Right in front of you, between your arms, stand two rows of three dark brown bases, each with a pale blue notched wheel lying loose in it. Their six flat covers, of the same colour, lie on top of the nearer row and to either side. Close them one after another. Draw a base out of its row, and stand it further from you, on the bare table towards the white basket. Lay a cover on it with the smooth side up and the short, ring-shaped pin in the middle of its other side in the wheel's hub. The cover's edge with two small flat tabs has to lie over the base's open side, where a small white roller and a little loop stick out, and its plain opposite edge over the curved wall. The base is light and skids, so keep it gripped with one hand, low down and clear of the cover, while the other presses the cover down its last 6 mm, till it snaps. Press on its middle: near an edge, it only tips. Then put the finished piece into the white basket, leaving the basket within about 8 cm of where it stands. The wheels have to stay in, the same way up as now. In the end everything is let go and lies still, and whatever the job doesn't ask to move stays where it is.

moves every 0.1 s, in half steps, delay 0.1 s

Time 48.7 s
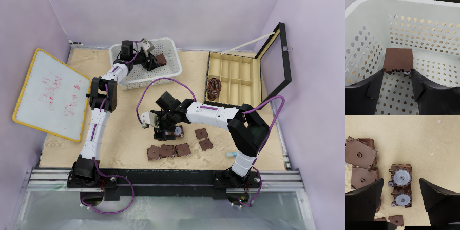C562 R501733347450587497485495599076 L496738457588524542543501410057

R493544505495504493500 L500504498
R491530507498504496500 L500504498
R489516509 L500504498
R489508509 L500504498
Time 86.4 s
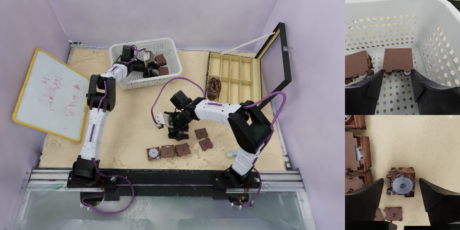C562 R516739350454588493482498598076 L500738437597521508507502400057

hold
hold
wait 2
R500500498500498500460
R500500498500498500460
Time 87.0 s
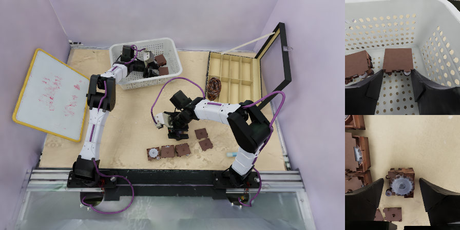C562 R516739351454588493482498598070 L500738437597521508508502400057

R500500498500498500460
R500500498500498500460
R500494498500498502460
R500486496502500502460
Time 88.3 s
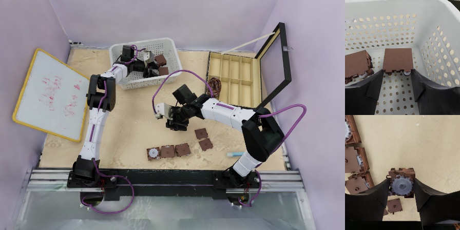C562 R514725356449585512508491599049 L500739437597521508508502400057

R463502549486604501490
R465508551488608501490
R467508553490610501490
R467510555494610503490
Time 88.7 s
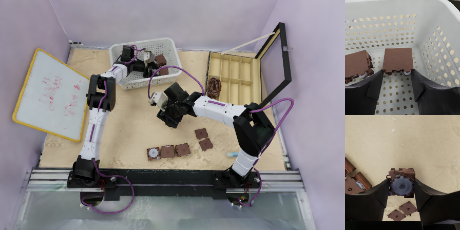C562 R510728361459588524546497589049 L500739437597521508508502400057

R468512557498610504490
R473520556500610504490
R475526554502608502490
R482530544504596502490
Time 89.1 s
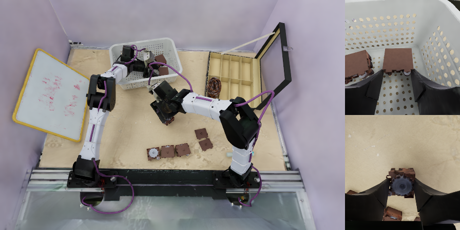C562 R503732369475589539585500553049 L500739437597522508508502400057

R489534535504586500490
R500532522504564498490
R502526516504548498490
R505518511506530499490 L500500500500500500514
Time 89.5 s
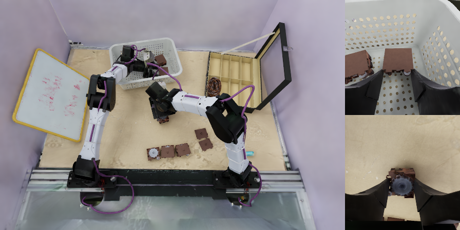C562 R500738373489589544597501524049 L500739437597522508508502400057

R505510507506520499490 L500500500500500500514
R504504504506512497490 L500492502502500498514
R504504504506510497490 L502478500504502496500
R504504504506508497522 L502450504509502495500
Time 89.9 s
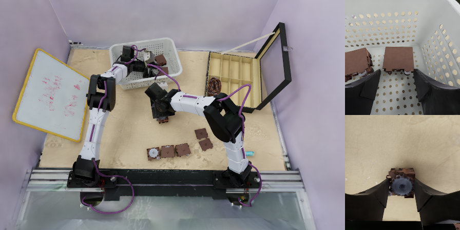C562 R501739374491589545598501519049 L499739437597523509509501400069

R504504502504506496522 L504422504513502495500
R504496502506506499521 L504374504519502494500
R504486502508506501500 L506326505523504492500
R504464502509506507500 L505286488521504492500
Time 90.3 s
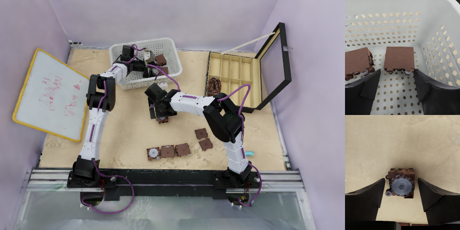C562 R501739374491589545598501518070 L499737437596525511511501401070

R506444501513506511500 L504266476519502494500
R518418502511508527500 L502296436502494500500
R528396505512510543500 L500340400483486508500
R545384512506516565508 L502408350456478518500
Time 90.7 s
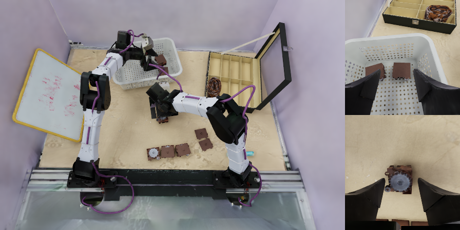C562 R503734372487587547598506517070 L497710432595527516516503401070

R554384519498518580508 L507450328443472525500
R561394518491518592506 L506476316433466530500
R555400511489514597500 L500482317431460531500
R544400504488510601500 L495480321430456533500
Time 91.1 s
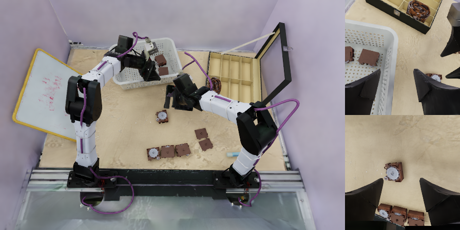C562 R517720377464579550591541502077 L497707404586549518532476409070

R536394499488506605500 L491482320430454533500
R514384501492496608500 L495490321434450534500
R496376498496486608500 L499498321438446534500
R468386499500472606500 L511512328454436536500
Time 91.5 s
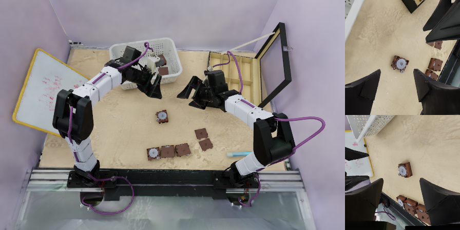C562 R527709380437559550563577489077 L497707376569571514557458429070

R452398495504462605500 L522518337468426537500
R444430497507456597500 L534526351486418541500
R448460493508456587500 L541530365500410542500
R463466488511464569500 L541536385508408541500
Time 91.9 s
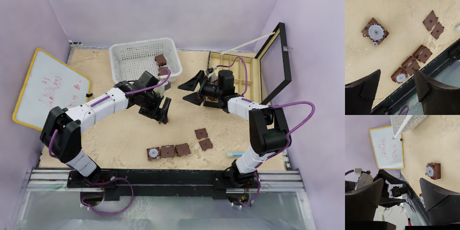C562 R520704383412526540525597491077 L502712346543588520583469453070

R475458484517470556500 L534546395510404541500
R486448479520478538500 L521554426511414533500
R494448475520484524500 L517560451510426525500
R498454476517490514500 L513542485511446509500
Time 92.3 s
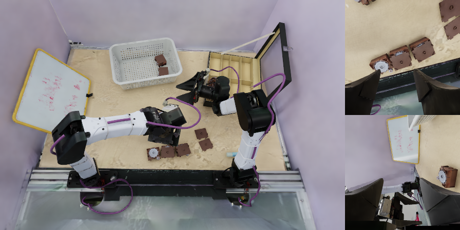C562 R517703384406507534505600493077 L506721329515594531597491478070

R500470478513492507500 L514524505510462497500
R500482480508494505500 L519504512509476489500
R500488482506494503500 L519498510505486488500
R500492484504496502500 L518498506503492490500
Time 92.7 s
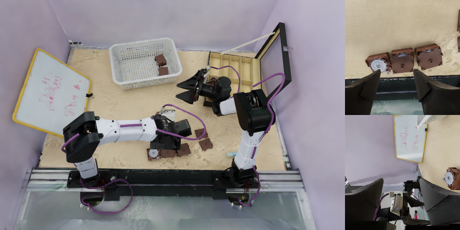C562 R517699383405502532501600499077 L506726328504593537600497496070

R501492490 L518498504503496490500
R501494494 L518498504503496492500
R500494498 L516498504503496492500
R500494500 L514498501501498492500
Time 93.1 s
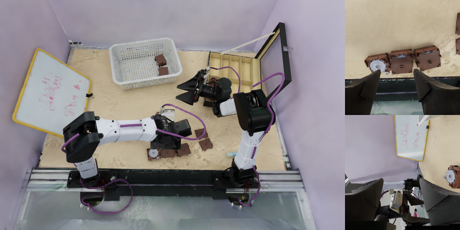C562 R517699382405501530500600499077 L507726329504592538600496498070

R500494500 L512500501501500494500
R500496500 L508500499
hold
hold
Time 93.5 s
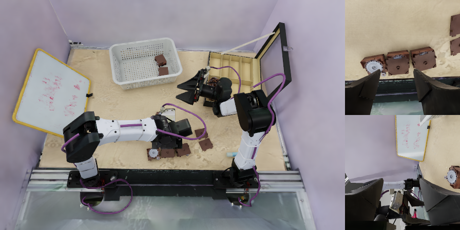C562 R517698382405500530500600501077 L509726329507592539600493499070

R500504502 L496502496
L496502498
hold
hold
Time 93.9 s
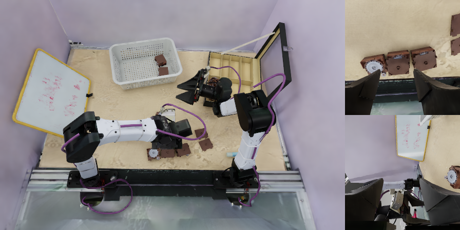C562 R517698381405500530500600501077 L508726329507592538600493499070

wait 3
L500504500498498502500
L498508500498494502500
L498520500497492506500
L498530502495490508500
L498540502495490510500
L498538502495490510500
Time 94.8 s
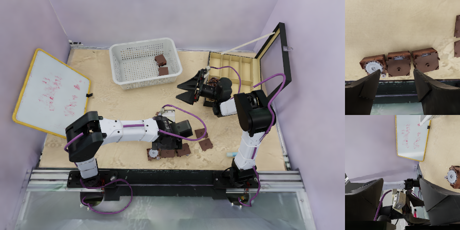C562 R517698381405500530500600500077 L508730329503593537600497501070

L502528504497492506500
L504520504498494504500
L506510505
L506504505
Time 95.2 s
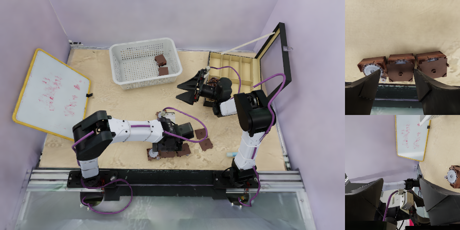C562 R517698381405500530500600500077 L507734328498593536600501502070

L508500505
L506500505
L506498505
L508498503
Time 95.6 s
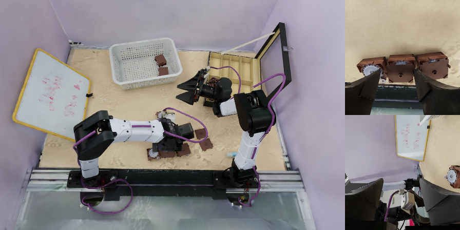C562 R517698381405500530500600500077 L507735328498593536600501503070

L508496503
L506496503
L504496502
hold
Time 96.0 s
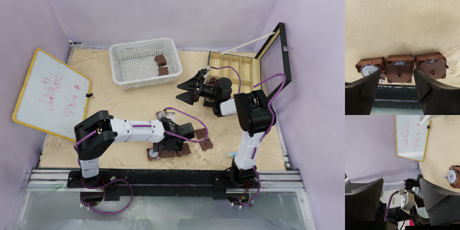C562 R517698381405500530500600500077 L508734328498593536600501504070

hold
hold
hold
hold
L500500500500500500460
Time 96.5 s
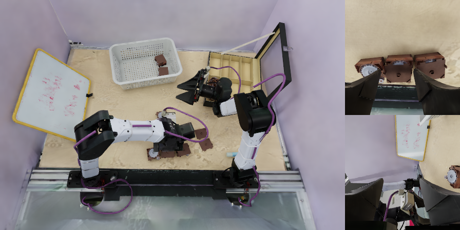C562 R517698381405500530500600500077 L508734329499593536600500504070

L500500500500500500460
L500500500500500500460
L500500500500500500460
L496492500500500498460
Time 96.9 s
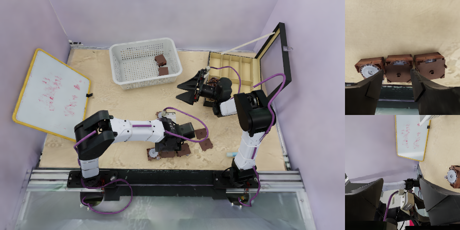C562 R517698381405500530500600500077 L508734329499593536600500504056

L494486499502500496460
L488468501503500492490
L484452502505500486490
L477432512511496473490
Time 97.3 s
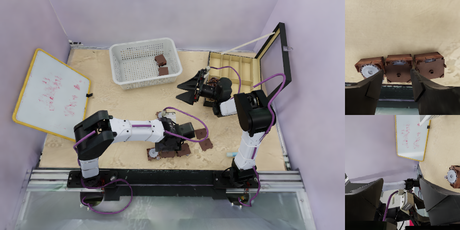C562 R517698381405500530500600500077 L508732329501593537600497504056

L470426521514494463490
L470424543519488452490
L480420560522484440490
L491420577527480430490
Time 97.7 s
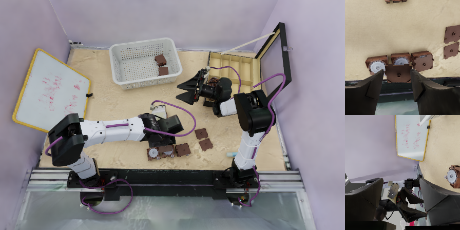C562 R517698381405500530500600500077 L503719334518588544596475511056

L500420588532480423490
L509418593534480417490
L515414598537480413490
L521404598539480409490
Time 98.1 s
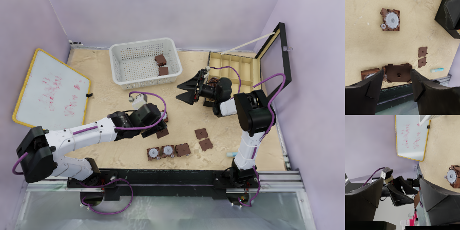C562 R517698381405500530500600500077 L499709348538571559579441520056

L523394599541480408490
L523402599543480404490
L521410598546478400490
L521438598543480404490
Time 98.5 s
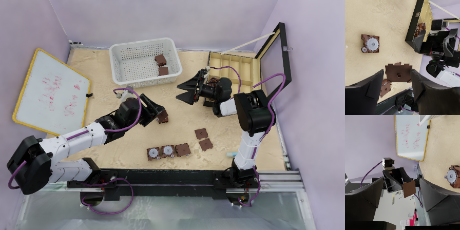C562 R517698381405500530500600500077 L498702364549543575548414518056

L523454597543482410490
L524450587542486418490
L521440578543488426490
L517428558538492439490
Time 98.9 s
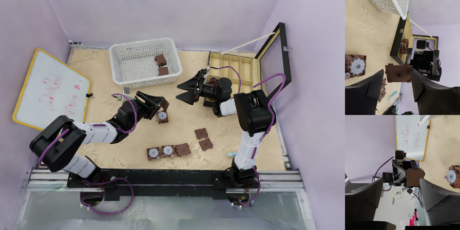C562 R517698381405500530500600500077 L501708377550523583522403514056

L514416538535496453490
L510402517532500465490
L509408509527502472490
L506438503518502482490
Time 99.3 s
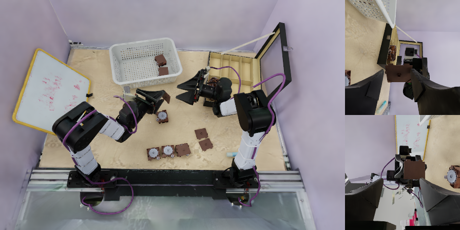C562 R517698381405500530500600500077 L502703382550508586506400505056

L502460498513502487490
L502466498511502491490
L502466498511502491490
L502472498509502493490
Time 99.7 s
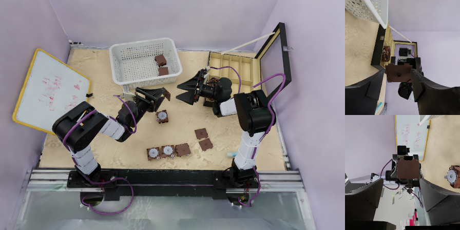C562 R517698381405500530500600500077 L502701382550504587503400503056

L502478498507502495490
L502486498504502496490
L502492498
hold
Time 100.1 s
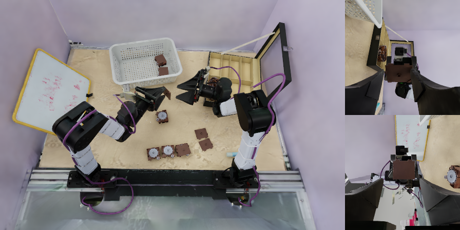C562 R517698381405500530500600500077 L503698382551501586501400500056

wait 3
R494500497
R488502497
R475502492498502500500
R465504491498504502500
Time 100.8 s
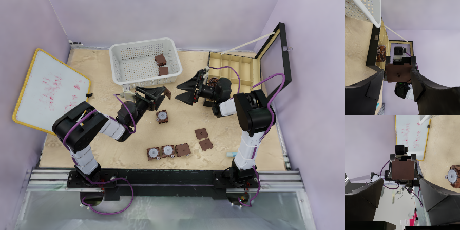C562 R516698381404500529500600500077 L503698382551500586501400500056

R459504492498508502500
R459504492498508502500
R470504497498508500500
R482504500498508500500
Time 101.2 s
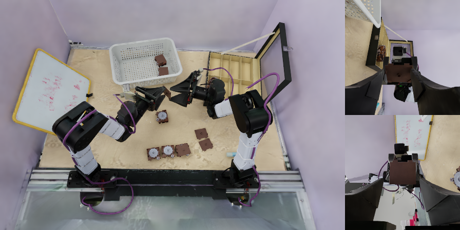C562 R508698378404500528500600500077 L503698382551500586501400500056

R494504503498508500500
R502504504498508500500
R504504502498506500500
R504504502498506500500
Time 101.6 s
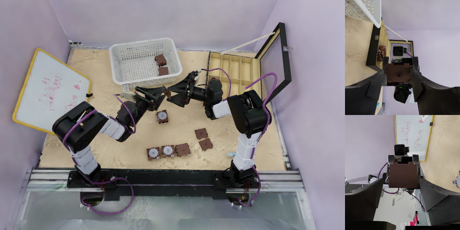C562 R507698379404500530500600500077 L503698382551500586501400500056

R504504500
R504506500
R502504498498504500460
R502502498498502500460
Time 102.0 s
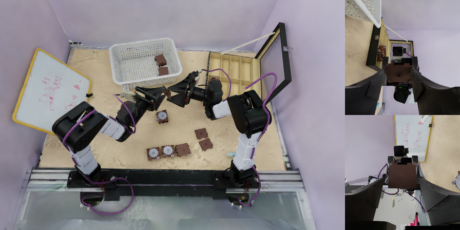C562 R507699379405501531500600498067 L503698382551500586501400500056

R500498498500500500460
R500496498502500500460
R500496498502500500460 L500498500502500500523
R500496498502500500460 L500498500502500500523
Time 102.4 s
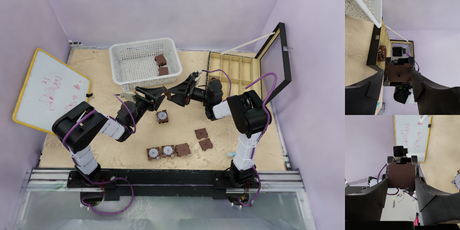C562 R507699379405501532500600498056 L503698382551501586501400500056

R500496498 L500498500502500500522
R500496498 L500494500
R508494505 L495496493
R515496511 L489498487
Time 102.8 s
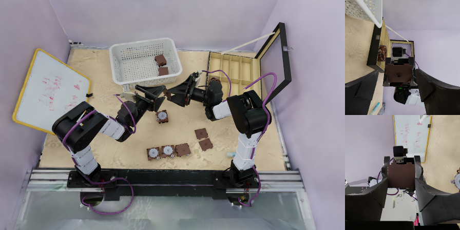C562 R507700379405501532500600498056 L503698382551501586501400501078

R527500517511496493490 L482504474507504509500
R538502522521492486490 L475516463510510517500
R536510518539484472490 L472536459518520538509
R533512509554478461490 L471544465527528551509
